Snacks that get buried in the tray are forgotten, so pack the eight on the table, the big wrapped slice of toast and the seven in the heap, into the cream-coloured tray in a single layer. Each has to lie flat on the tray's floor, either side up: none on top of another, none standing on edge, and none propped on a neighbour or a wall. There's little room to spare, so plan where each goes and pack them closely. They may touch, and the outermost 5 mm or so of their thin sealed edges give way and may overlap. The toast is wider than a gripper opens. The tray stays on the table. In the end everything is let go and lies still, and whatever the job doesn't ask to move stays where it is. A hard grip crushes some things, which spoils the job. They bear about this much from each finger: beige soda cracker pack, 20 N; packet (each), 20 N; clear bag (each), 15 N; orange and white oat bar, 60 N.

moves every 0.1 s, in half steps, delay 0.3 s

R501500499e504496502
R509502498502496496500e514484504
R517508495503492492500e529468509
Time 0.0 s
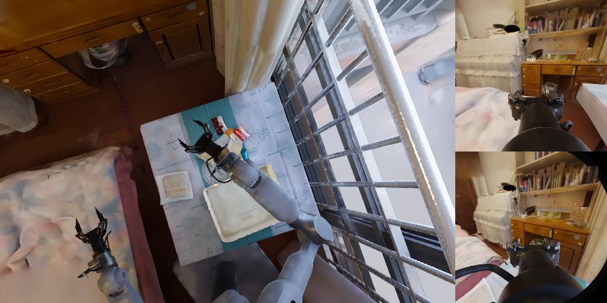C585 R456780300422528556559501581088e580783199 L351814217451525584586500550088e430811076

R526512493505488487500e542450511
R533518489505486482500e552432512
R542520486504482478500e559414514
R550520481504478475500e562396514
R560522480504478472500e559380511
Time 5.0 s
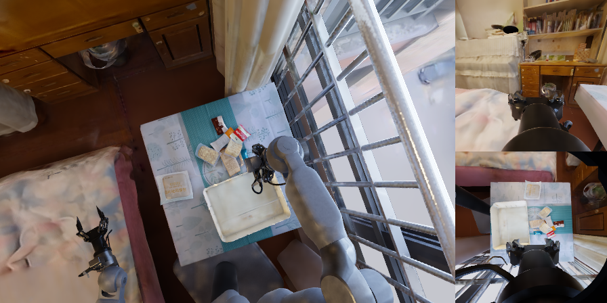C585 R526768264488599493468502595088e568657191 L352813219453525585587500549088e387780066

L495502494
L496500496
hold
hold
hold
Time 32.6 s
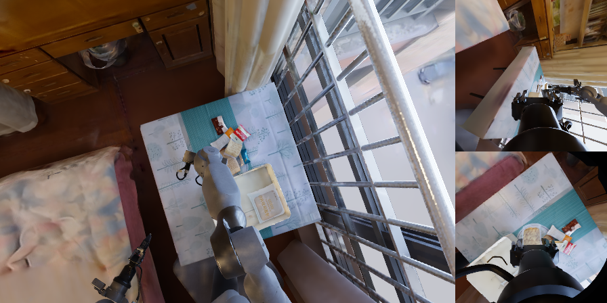C585 R484814261500600494526506596064e509669210 L422800195541541581518409537046e381752046

R526496425496480501500
R518498451497488500500e537486496
R519504456497488500500e541492501
R518508443496482501500
R523510428496480501500
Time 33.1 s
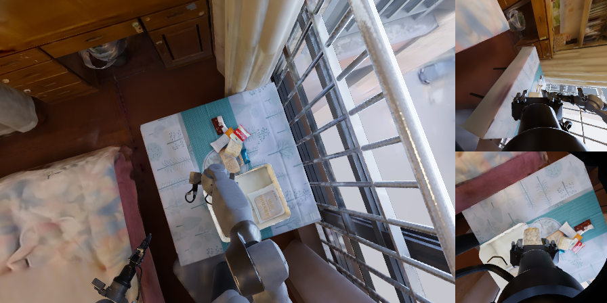C585 R491810245501600492510508599064e517661204 L422800195541541581518409537046e381752046

R515506454497488500500
R516514455497488500500e529500506
R521522449497482500500e532504511
R525526429494480500500
R512514454497488500500
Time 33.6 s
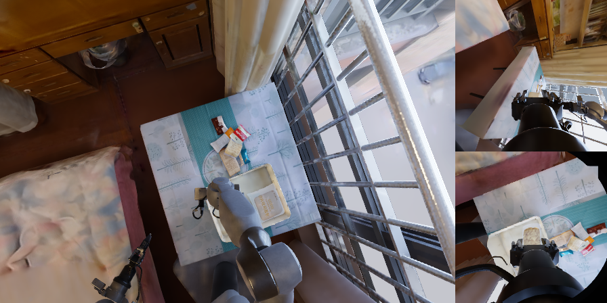C585 R495813233502599490496510599064e523659203 L422800195541541581518409537046e381752046

R513518455497486500500
R517526450497480500500e509510513
R524532437494480500500e508516517
R516524455494488500500
R513518464497490500500
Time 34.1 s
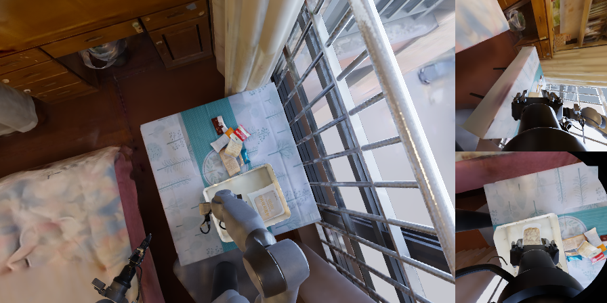C585 R499817222503599489483512598064e527660205 L422800195541541581518409537046e381752046

R511518468499490499500
R512516465497490500500
R508514474497490500500
R508510479499494499500
R505508485499496499500e505508509
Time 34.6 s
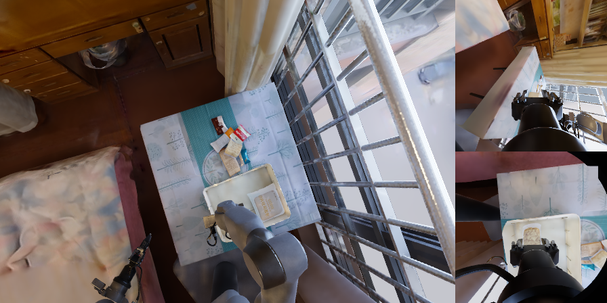C585 R504823210506599486470515594064e527663208 L422800195541541581518409537046e381752046

R505506487500496500500e508506509
R505508487500496500500
R505508485497494500500
R505508485
R503504489
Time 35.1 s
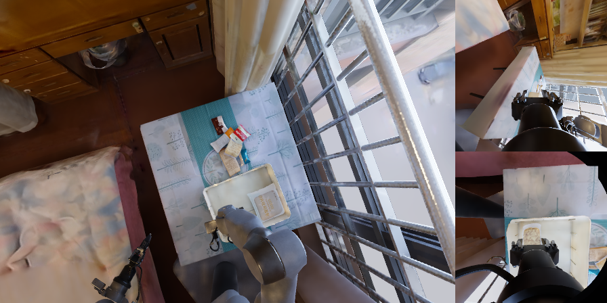C585 R505826206507599486465516593064e527664210 L422800195541541581518409537046e381752046

R502502493
hold
hold
hold
R499504496501498501500
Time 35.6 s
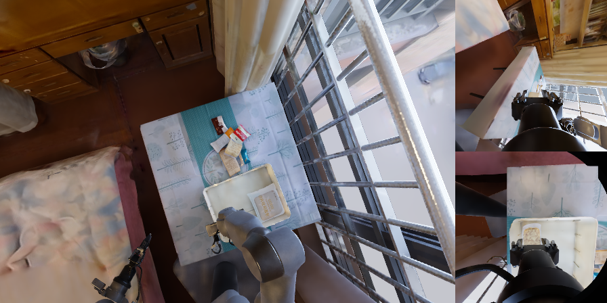C585 R506827204507599485463517591064e526665211 L422800195541541581518409537046e381752046

R499508493
R501516489503500500500
R501522489506500500500
R504526486
R505528490
R503528497
R499526501
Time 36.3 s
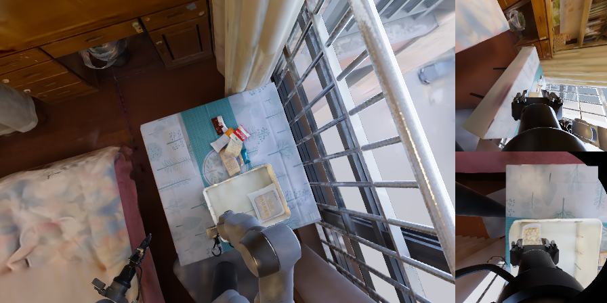C585 R506830203506599488462513592064e525667212 L422800195541541581518409537046e381752046

R499520501
R499514501
R499506501501500501514
R499502501501500501510
R500500500500500500507
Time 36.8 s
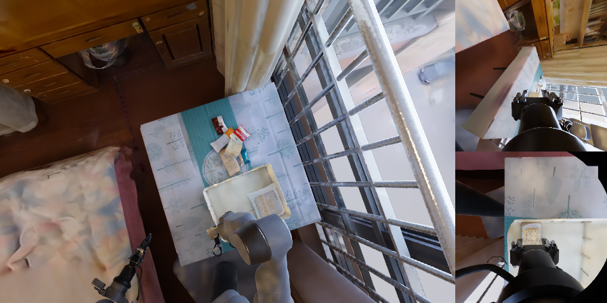C585 R506836202507599488462514592064e521673217 L422800195541541581518409537046e381752046

hold
hold
hold
R500492500
R501482501
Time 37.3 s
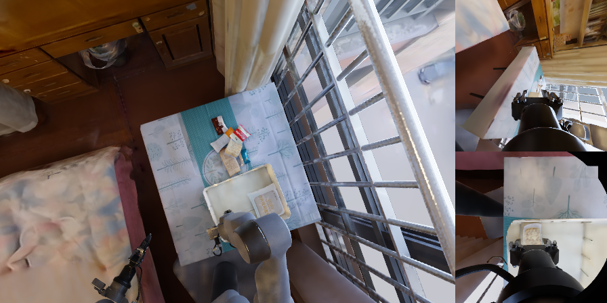C585 R506837202506599489462513592074e521673217 L422800195541541581518409537046e381752046

R501468513500498500500
R505458523500494500500
R502448550504486502500
R501442569504482502500
R500450578504482502500
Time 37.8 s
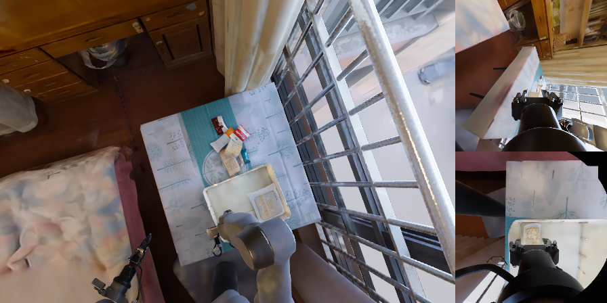C585 R506833203506599488461514591074e523670214 L422800195541541581518409537046e381752046

R500460578507482502500
R502464574504484502500
R501478545503490500500e520492492
R500480551504490502500e520496495
R499474555503484503500
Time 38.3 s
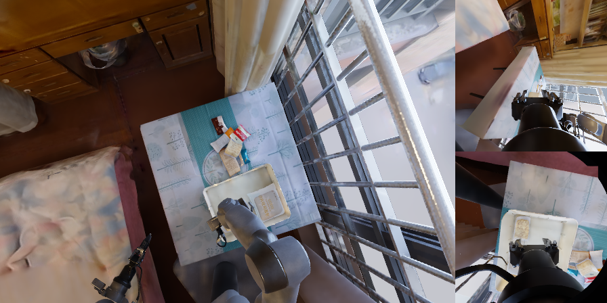C585 R506821218507599491446511583074e528661206 L422800195541541581518409537046e381752046

R501468575504484502500
R502480547503492500500
R500488551503490503506
R504488561501484501506
R505486580504484502500
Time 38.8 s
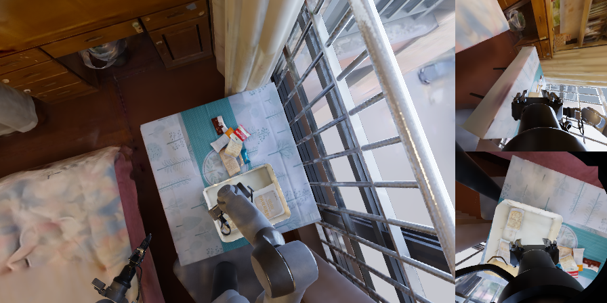C585 R506815231507600494436509576074e531659205 L422800195541541581518409537046e381752046

R502490579504484502500
R503496578501484501500
R503500578501484501500
R506500551503492500500
R505506550503492500500
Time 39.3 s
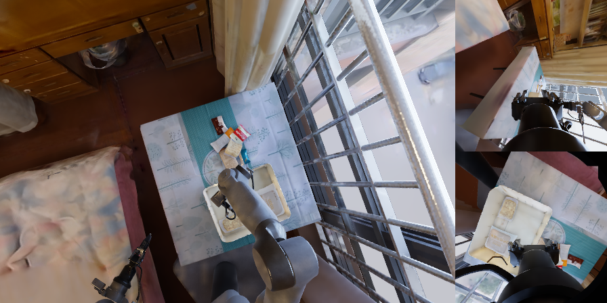C585 R506812247506600496425507566080e532661207 L422800195541541581518409537046e381752046

R504512561501488501500
R503514575501486501500
R502520574501486501500
R501526572503486503500
R500528565503488503500
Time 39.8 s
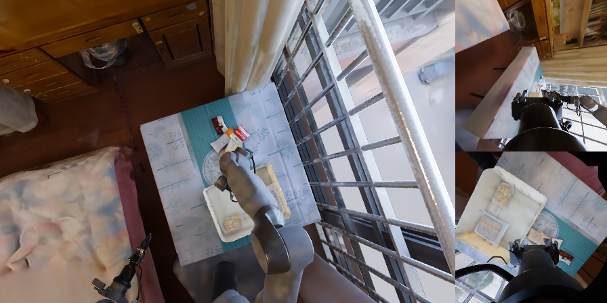C585 R507813262505600498418505557080e531667213 L422800195541541581518409537046e381752046

R498516545501492501500
R497514535501494501500
R498516534501494501500
R500520530501494501500
R499514525501494501500e512524516
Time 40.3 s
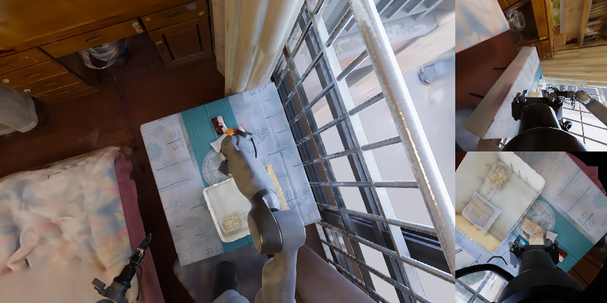C585 R507819276504600499412504548080e530676221 L422800195541541581518409537046e381752046

R498510521e515520513
R498508515
R498508513500496500500
R501508513
R499508514
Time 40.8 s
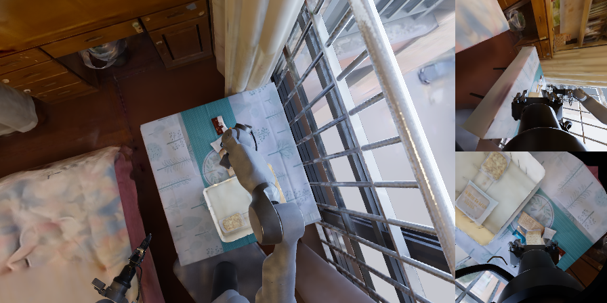C585 R507822283503600500410503544080e531682224 L422800195541541581518409537046e381752046

R499508514501498501500e517516509
R500506508e520512507
R500502503
hold
hold
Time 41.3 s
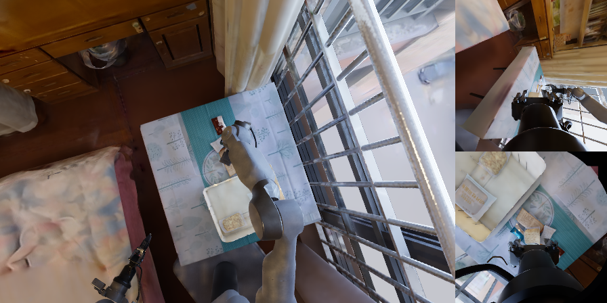C585 R507824285503600500409503542080e532685226 L422800195541541581518409537046e381752046

hold
R499506501
R497512503
R497516503
R494514503
R494510503
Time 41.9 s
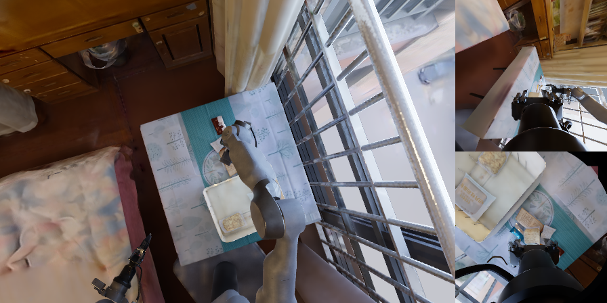C585 R507825286503600500409503542080e533686227 L422800195541541581518409537046e381752046

R496510501e511512506
R497512503e514514506
R500516500
R500516500
R500516500
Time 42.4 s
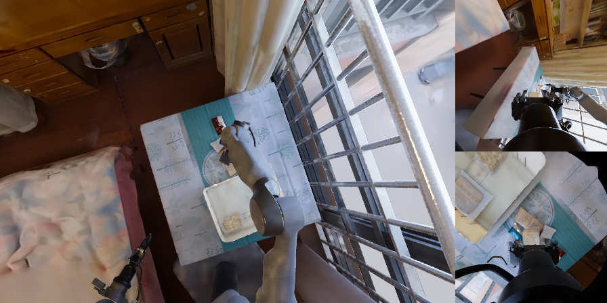C585 R507828286503600500409502542080e533688228 L422800195541541581518409537046e381752046

R499510501
R499510501
R499512501
R500516500
R499516501e508516506
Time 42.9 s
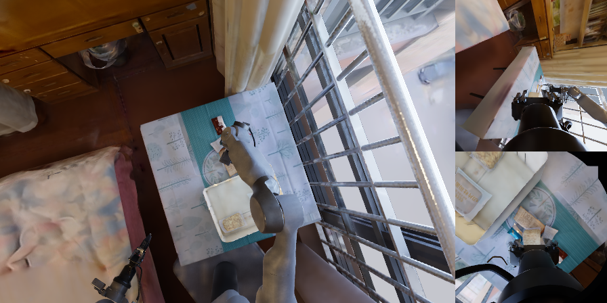C585 R507831286503600500409503542080e533691229 L422800195541541581518409537046e381752046

R499516501e508516506
R499512499
R500506500
hold
hold
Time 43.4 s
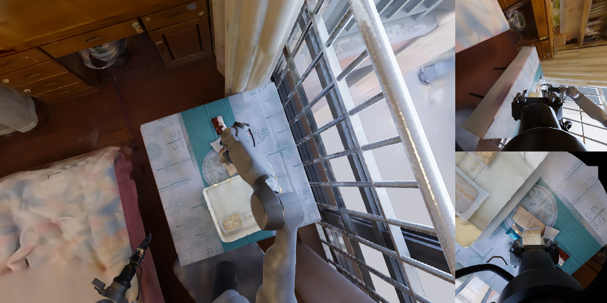C585 R507835286503600500409503542080e534693230 L422800195541541581518409537046e381752046

hold
R499500501499500501495
R499498501499500501495
R500500500500500500492
R500500497500500500492
R499500499500500500492
R499498501500500500492
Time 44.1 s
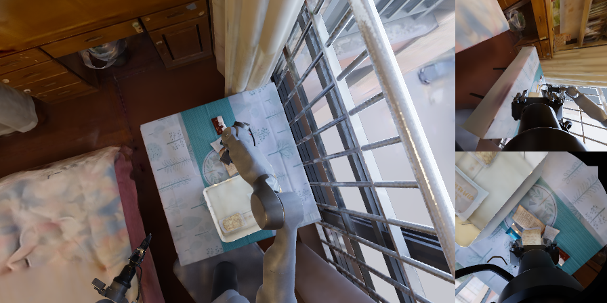C585 R507835286503600500409502542076e534694230 L422800195541541581518409537046e381752046

R499498501500500500492
R500500500500500500492
R500500500500500500492
R500500500500500500492
R499492499500500500492
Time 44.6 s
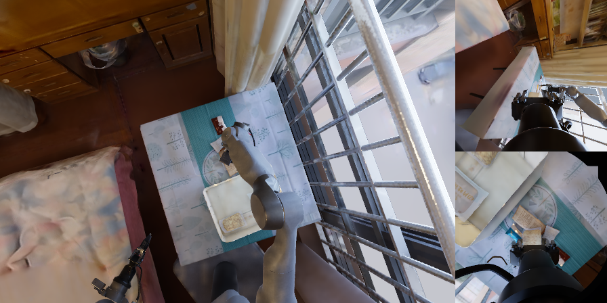C585 R507835286503600500409502542063e534693230 L422800195541541581518409537046e381752046

R499484499500500500495
R499468490500504500506
R498456480500508500500
R492442461501516501500
R490434444503524503500
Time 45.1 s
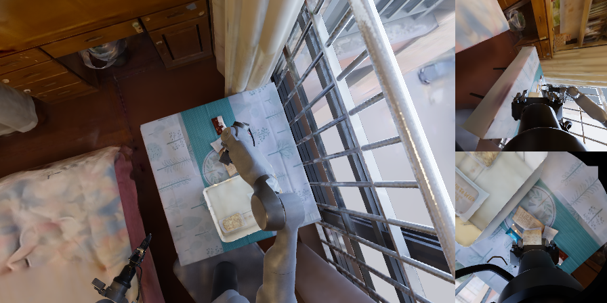C585 R506833286502600500409502542061e535691229 L422800195541541581518409537046e381752046

R485436421501530504500
R483440410501534504500
R483458410500528503500
R486472419500524503500
R488480427501522501500
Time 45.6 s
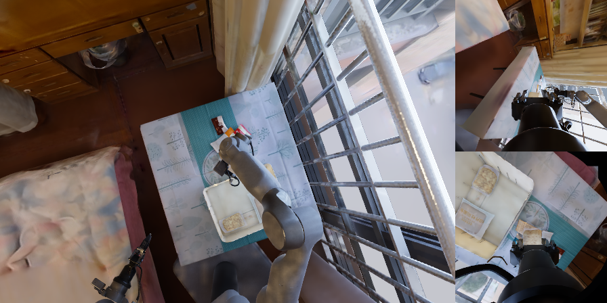C585 R503817274500600502420498560061e541677221 L422800195541541581518409537046e381752046

R486486429501522501500
R484494426501520501500
R482498424501520501500
R481502423501520501500
R481506423501520501500
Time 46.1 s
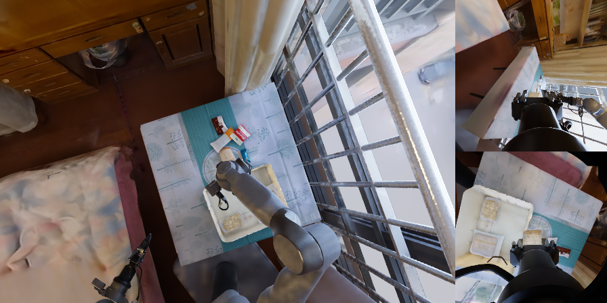C585 R499811255498600504436496577061e546667212 L422800195541541581518409537046e381752046

R484508428501518501500e506498495
R486526440501516501500
R490540450501516501500
R495538459500512500500e463506512
R497534476500506500500e453502508
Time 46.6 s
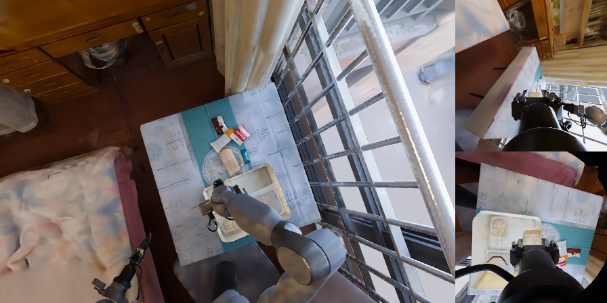C585 R495811240498600506451493587061e548665210 L422800195541541581518409537046e381752046

R503534492500504497500
R507536493
R500526497500504500500
R500520497e466500501
R500512497e463494495
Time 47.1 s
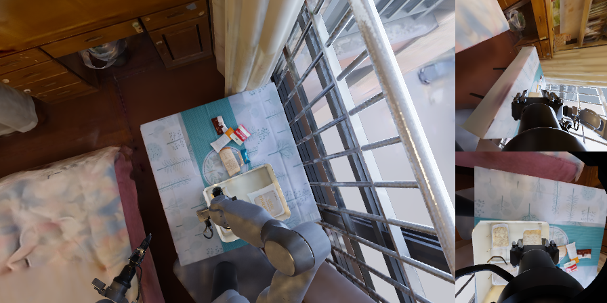C585 R493821232498600507460492591061e540667213 L422800195541541581518409537046e381752046

R506512500
R504516502
R504518502500502500500
R501516501e479506503
R500510500e479500500
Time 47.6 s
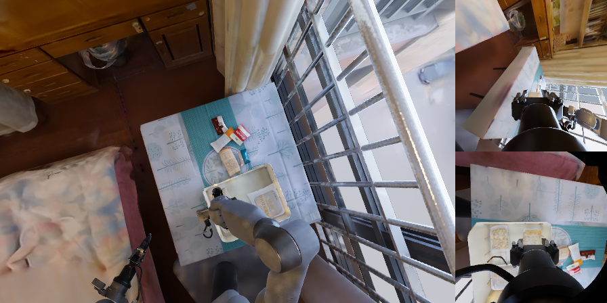C585 R492824231498600507461492592061e535668214 L422800195541541581518409537046e381752046

R504506502
R504504502
R504502502
hold
hold
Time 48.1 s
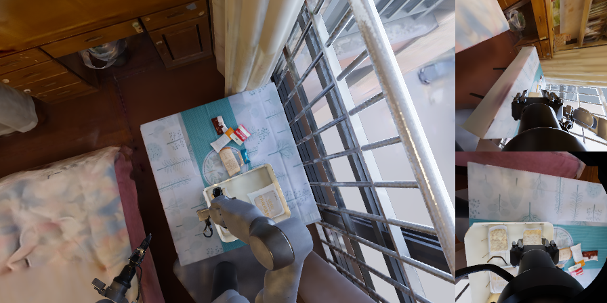C585 R492827231497600507461492592061e532669215 L422800195541541581518409537046e381752046

hold
hold
R497504503503502500500
R493508504
R492510500503500500500
R489510502
